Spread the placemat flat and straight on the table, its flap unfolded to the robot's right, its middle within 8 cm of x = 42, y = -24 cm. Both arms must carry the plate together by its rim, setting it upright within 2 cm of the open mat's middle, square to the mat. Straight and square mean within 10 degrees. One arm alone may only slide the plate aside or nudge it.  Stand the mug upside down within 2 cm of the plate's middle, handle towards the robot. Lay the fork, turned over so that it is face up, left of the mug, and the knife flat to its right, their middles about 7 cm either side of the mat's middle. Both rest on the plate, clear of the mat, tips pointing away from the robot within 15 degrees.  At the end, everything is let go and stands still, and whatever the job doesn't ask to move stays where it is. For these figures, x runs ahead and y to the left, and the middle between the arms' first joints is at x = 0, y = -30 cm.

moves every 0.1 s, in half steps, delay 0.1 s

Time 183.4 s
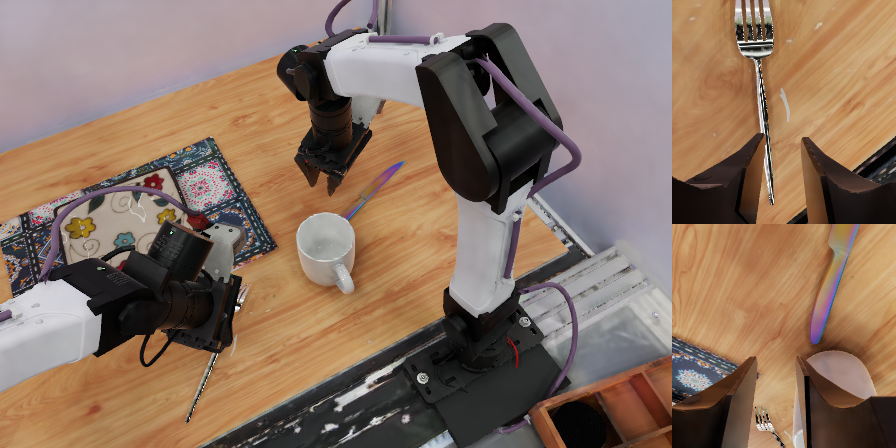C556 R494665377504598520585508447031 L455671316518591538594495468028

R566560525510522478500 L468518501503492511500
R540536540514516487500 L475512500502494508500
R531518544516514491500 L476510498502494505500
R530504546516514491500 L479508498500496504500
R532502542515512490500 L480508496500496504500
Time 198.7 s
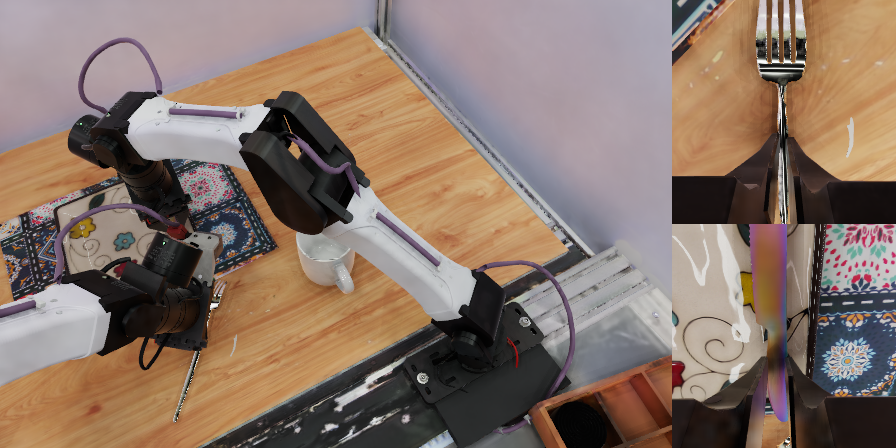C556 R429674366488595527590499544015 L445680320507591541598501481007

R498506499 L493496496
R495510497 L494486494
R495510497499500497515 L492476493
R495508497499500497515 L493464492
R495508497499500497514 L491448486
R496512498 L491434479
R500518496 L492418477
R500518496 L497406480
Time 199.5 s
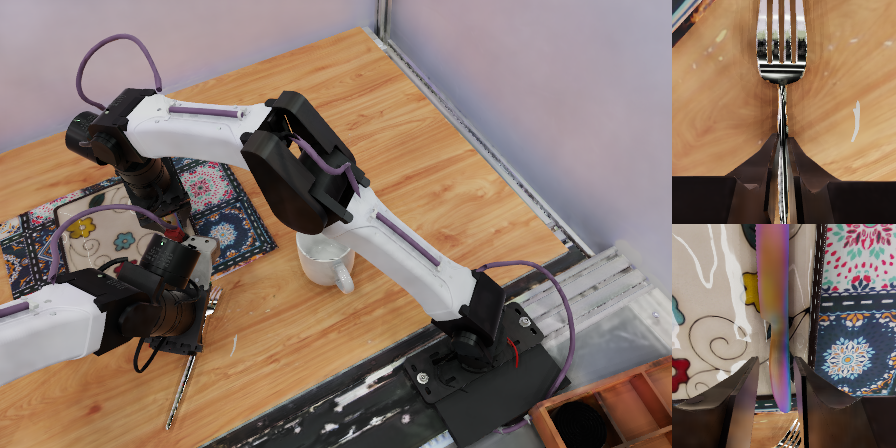C556 R429673367487595527590500544028 L443679317505593537598502481007

R499508497 L491398484508498493494
R499498497 L480398482509496487494
R500490496 L452408483510490473494
R506486494498500495500 L429416484511488458494
R513482498498500492500 L405430487510484448494
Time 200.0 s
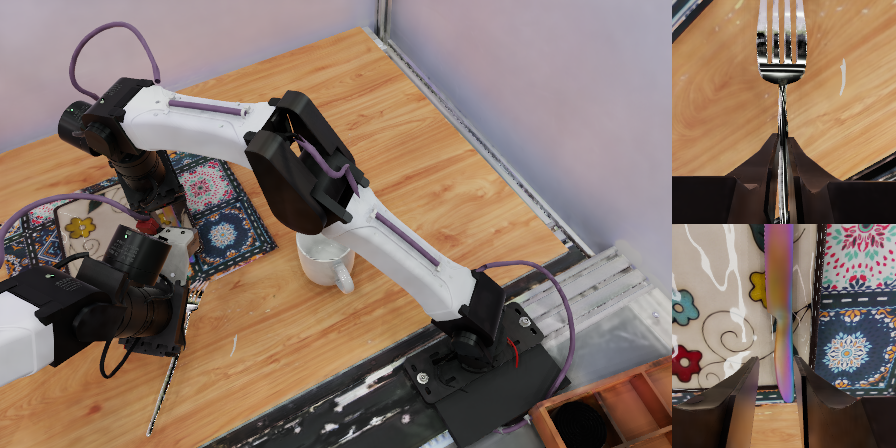C556 R427667367485595528590502543028 L440665313510591541599496484007

R520476502496500491500 L405440483510488444494
R522462505496500495500 L421442494512494436494
R529456509495500497500 L434440505516496429494
R533466493493506510500 L445438525520498422494
R532460483492510527500 L456438540521498418494
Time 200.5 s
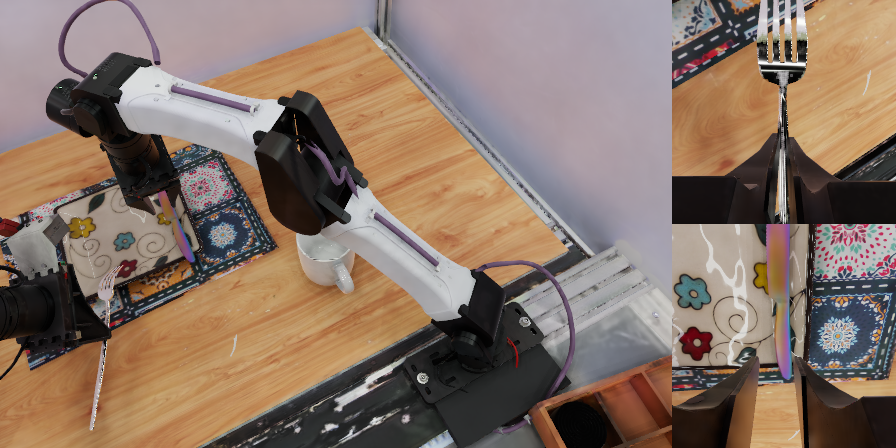C556 R428659368485595528590502543028 L417658314529582549593464506007

R525454466489516553500 L468436563525498416494
R497436460492520578500 L471424587532494415494
R473432458494526599500 L469410604541488415494
R460438456495530611500 L463404610541484415494
R461446450491532618500 L459404605539482419494
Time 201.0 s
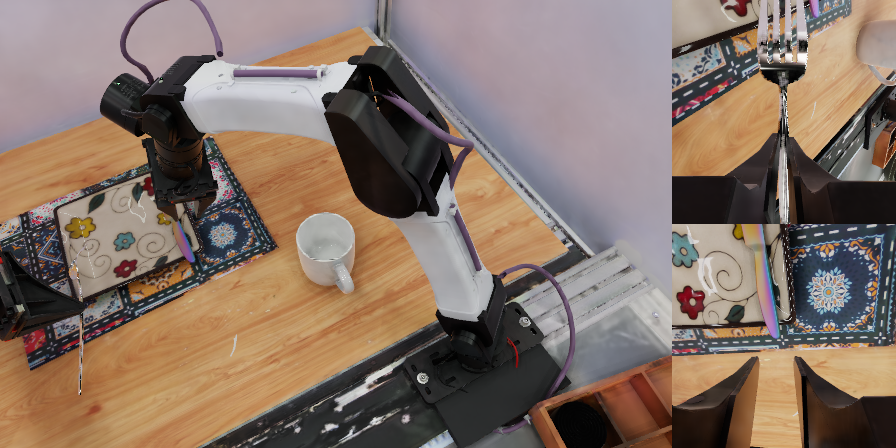C556 R440654359466590526592525531028 L408656324555559558564425516007

R461440450491532622500 L455402603539484423494
R455428453491532625500 L458402591538486434494
R450414450493530626500 L461406577536488442494
R440410459493528621500 L473414563530492448494
R441410475494528617500 L478422557527492453494
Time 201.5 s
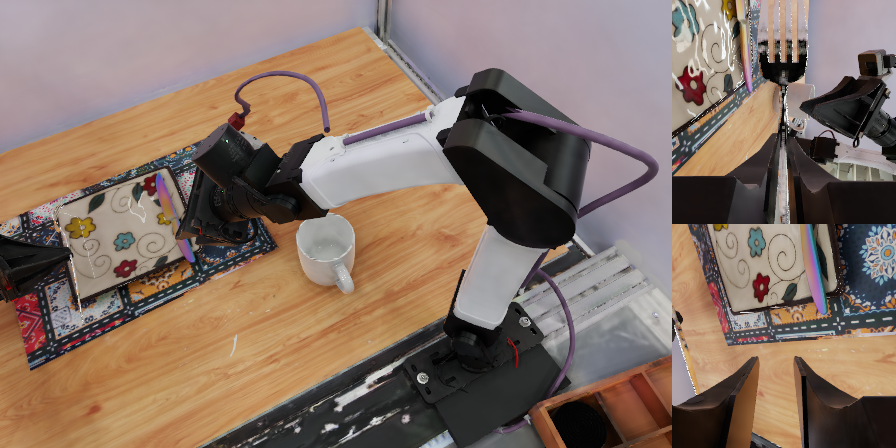C556 R442653347428561534567574510028 L402650342562527574525404514007

R433412498495530614500 L501428557525494461494
R433418511496532609500 L522430560524496468494
R443436512496526591500 L548434553522498480494
R460442510497522578500 L564440550518500492494
R483438507500514559500 L555446541517498498494
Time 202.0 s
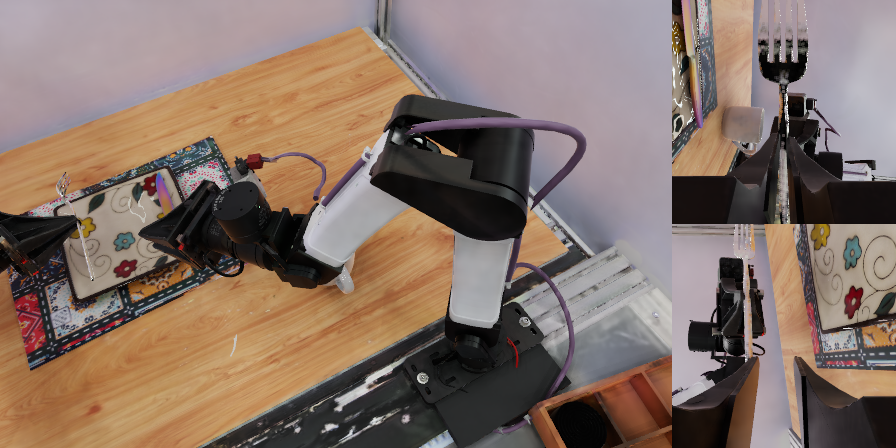C556 R429648346414522547524597499028 L405646353562508578500401510007

R497442505502508542500 L542454536516496504494
R504456500503502529500 L517460527516494504494
R506478497502500517500 L500464521513494505494
R507492492501498510500 L491466516513496505494
R507500492502498505500 L489468512513496505494
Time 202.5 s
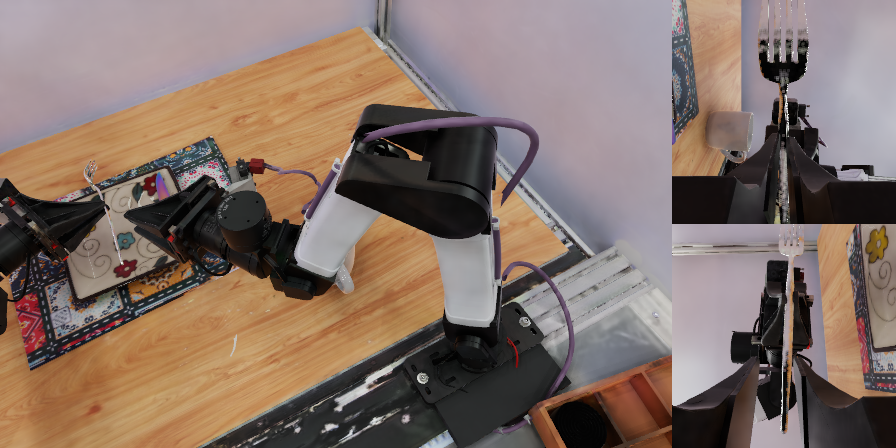C556 R427640348415504552503600498028 L414644357562506578498400509007

R507506492 L490468510514498508494
R507508492 L491468509514498508494
R502506492 L493470510512500507494
R500500496 L493472508512500507494
R497498496 L495478504509500505494
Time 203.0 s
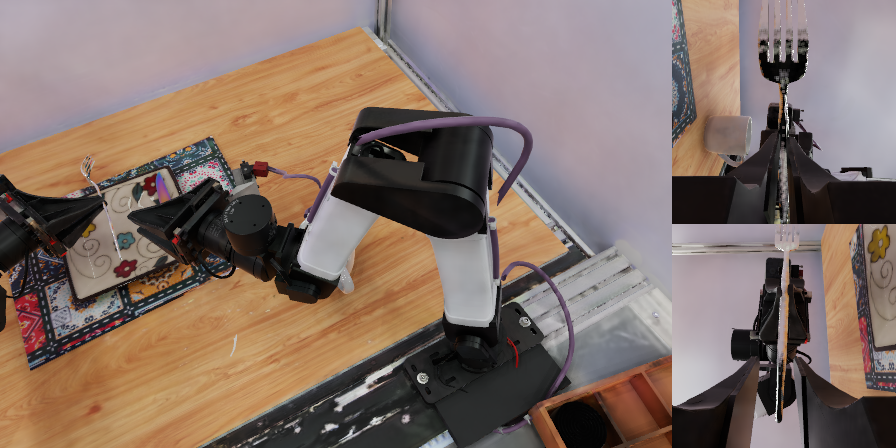C556 R428640347414502552502600498028 L413642358562504579498400507007

L498486499507500504494
L500490496
L502492496
L502492496
L502494496
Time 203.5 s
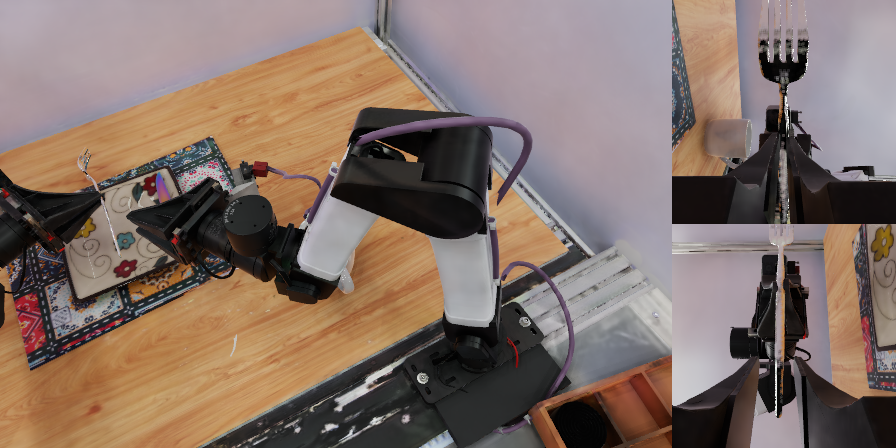C556 R428640347414502552501600498028 L413641359562503579500400504007

L502496496
L501498498
hold
L501504498
L501504498
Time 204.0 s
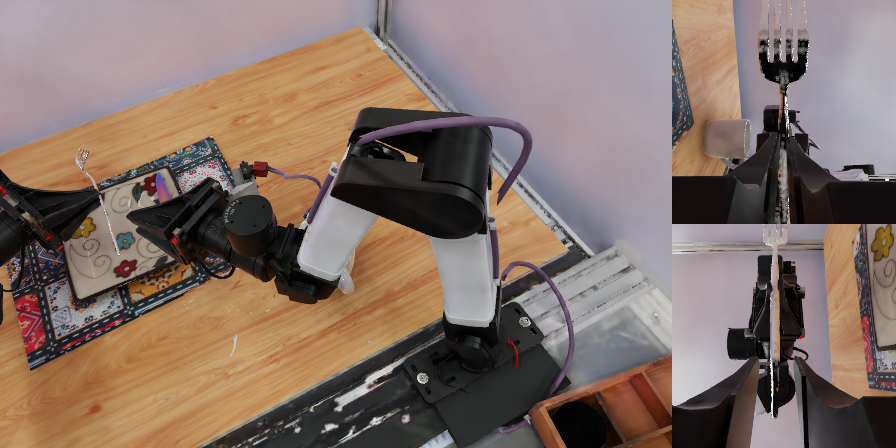C556 R428640347414502551501600498028 L413640359562502579501400502007

L501504498
L499504497
L501504498
L501504498
L501504498
L501504498
L501504498
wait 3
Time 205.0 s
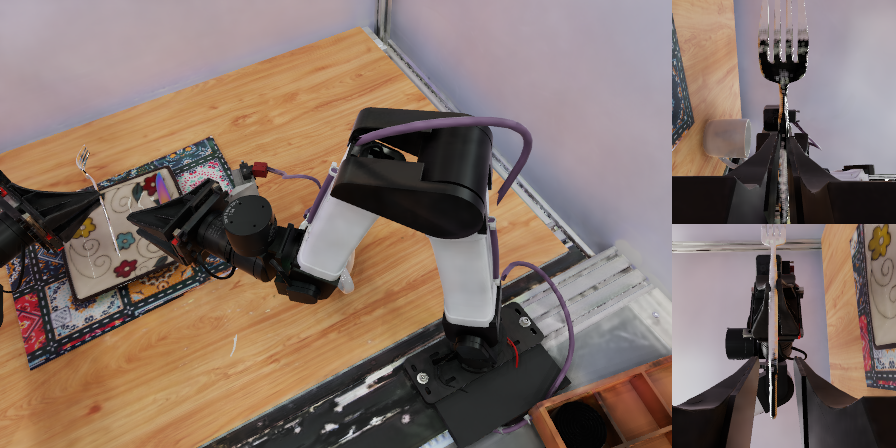C556 R428641347414503551502600498028 L413640358562502579501400503007

hold
R487496502
R476494503
R459490505
R447486505
R447488505
R451494503
R461498501
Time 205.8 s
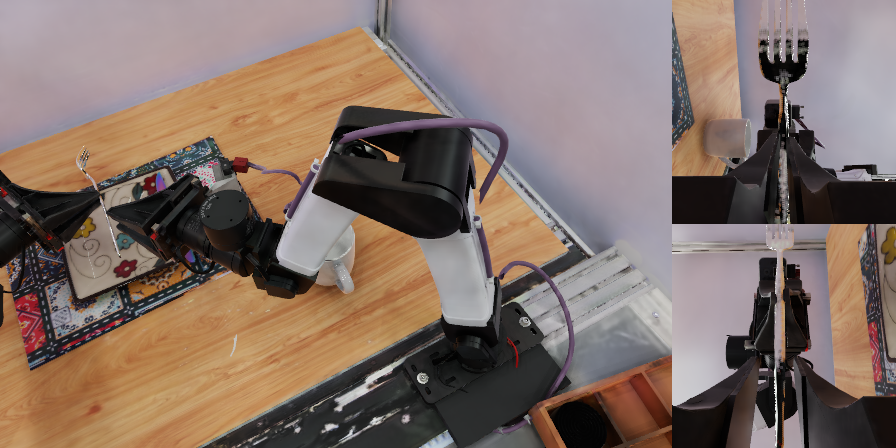C556 R420639348414502551501600498028 L413640358562502579500400503007

R466500500
R478498499
R485496499
R492494498
R495492497
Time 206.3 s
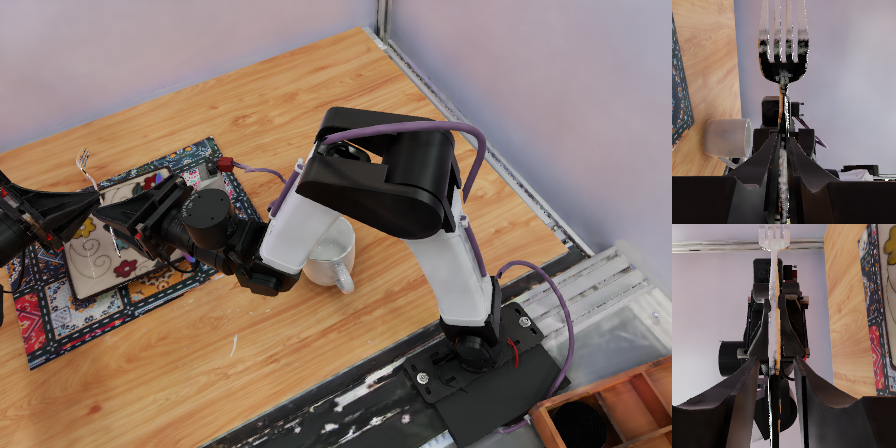C556 R415640349414503550502600498028 L413640358562502579500400503007

R495492497503500504489
R495490497503500504490
R496490498503500504492
R497488501
R499488502
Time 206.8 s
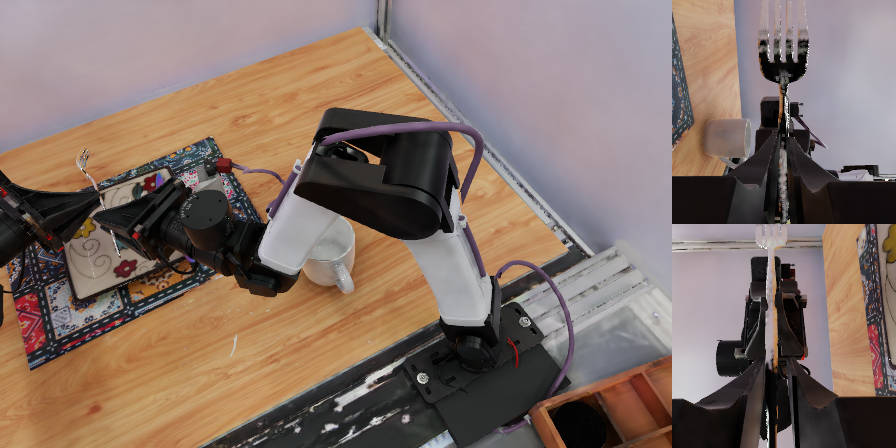C556 R415641348413503550503600498018 L413640358562502579500400503007

R499490502
R499492502501502503482
R499494502501502503482
R499496502499502502490
R499496502499502502493
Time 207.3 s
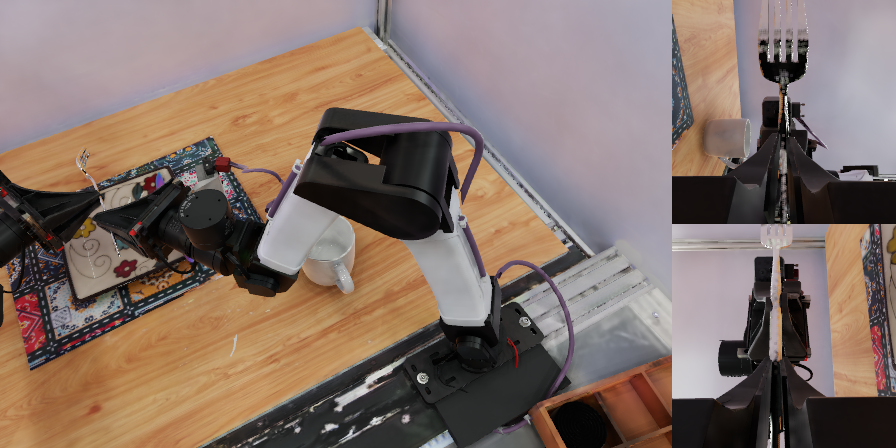C556 R415640349414502550502600499008 L413640358562502579500400503007

R499496502499502502493
R499496502499500502493
R501496503
R499496502
R499496502
R499496502
R499496502
R500496500
R499496502
R500496500
R500496500
R500496500
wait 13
L498500499500500500524
L500500500500500500524
L500502500500500500522
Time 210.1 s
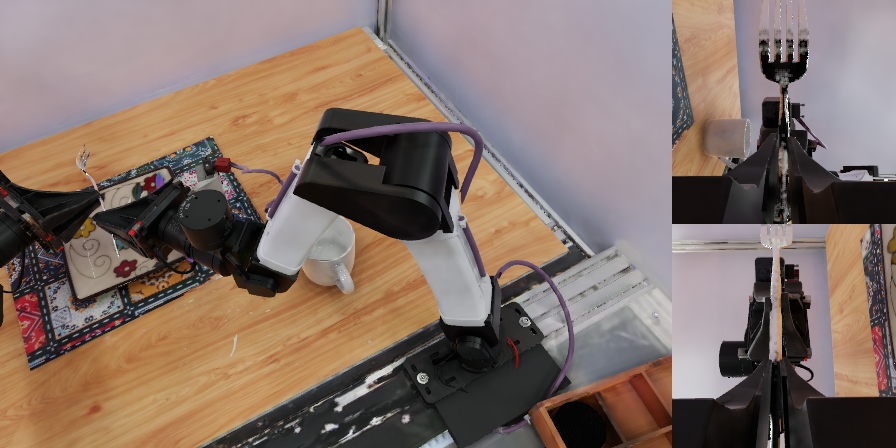C556 R414639349414502551501600498008 L413640358562502579500400503018

R504506500
R504512500
R504512500
R505512498
R505510498
R505510498
R505510498 L484498491
R505510498 L467494485
R504510497 L443490467498500504500
R503508499 L420486450496500507500
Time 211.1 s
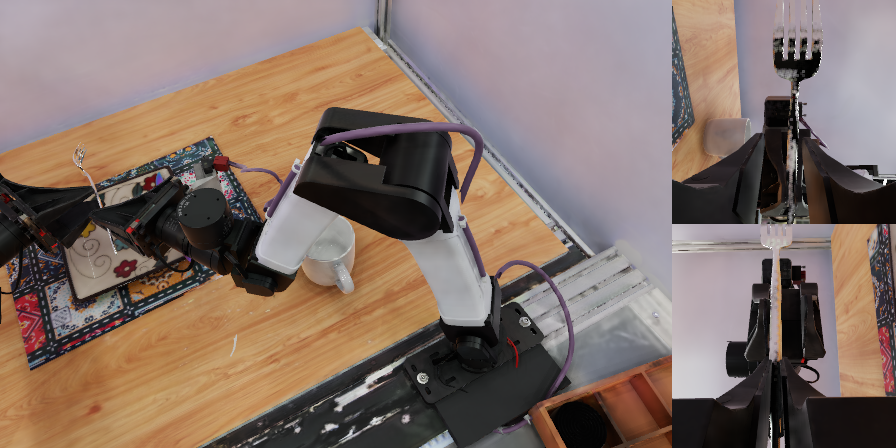C556 R414639349414501551500600498008 L411640358561503579500400503030

R501504498 L427486438493504517500
L445488434489508524500
R497506501506500489493 L471498436485512528500
R495508504511502483493 L482506440482514529500
R488514505522502464493 L481512442481512531500
